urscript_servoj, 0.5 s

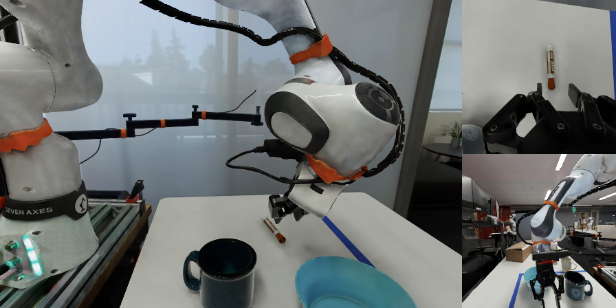R joints -19 22 16 -130 39 132 39, 474 91 87, -16 57 -80, 96 27 0, 45. Camera 339 -433 376, 0 97 -26, 100 1 2
servoj([-0.3285, 0.3851, 0.2861, -2.2687, 0.6785, 2.3031, 0.6879])
rq_move(120)

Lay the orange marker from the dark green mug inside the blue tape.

servoj([-0.3287, 0.3972, 0.2852, -2.2542, 0.6771, 2.2973, 0.6855])
rq_move(121)
